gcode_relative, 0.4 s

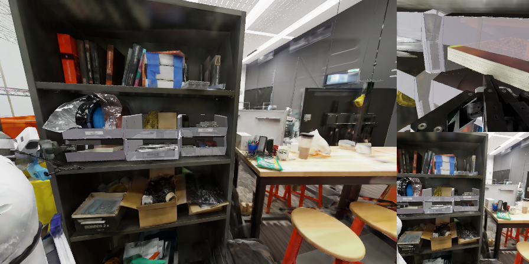R 389 -254 100, 9 -97 -21, 98 12 -15, 0. Camera -356 -54 291, 53 -82 -20, -84 -54 0

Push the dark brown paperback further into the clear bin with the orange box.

G91 G1 X11.9 Y-8.8 Z-0.1 A0.0 B-0.3 C1.2 S0.0
